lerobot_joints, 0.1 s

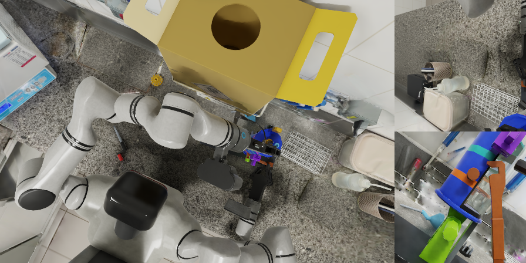R joints -165 -85 -34 -82 -69 114 -239, 288 -344 56, 100 4 -8, 8 -79 60, 12. L joints -110 -97 98 64 100 79 -88, 305 -254 340, 13 -70 -70, -6 70 -71, 34. Camera 216 -84 933, 10 4 -99, 41 -91 0
{"right_j1.pos": -165.3, "right_j2.pos": -84.8, "right_j3.pos": -34.3, "right_j4.pos": -82.2, "right_j5.pos": -68.8, "right_j6.pos": 113.9, "right_j7.pos": -238.9, "right_grip.pos": 19, "left_j1.pos": -109.5, "left_j2.pos": -96.6, "left_j3.pos": 97.7, "left_j4.pos": 63.8, "left_j5.pos": 100.0, "left_j6.pos": 79.0, "left_j7.pos": -88.4, "left_grip.pos": 55}

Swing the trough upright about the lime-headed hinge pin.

{"right_j1.pos": -165.6, "right_j2.pos": -86.3, "right_j3.pos": -34.1, "right_j4.pos": -81.7, "right_j5.pos": -67.9, "right_j6.pos": 114.6, "right_j7.pos": -244.3, "right_grip.pos": 0, "left_j1.pos": -109.5, "left_j2.pos": -96.6, "left_j3.pos": 97.7, "left_j4.pos": 63.8, "left_j5.pos": 100.0, "left_j6.pos": 79.0, "left_j7.pos": -88.5, "left_grip.pos": 55}
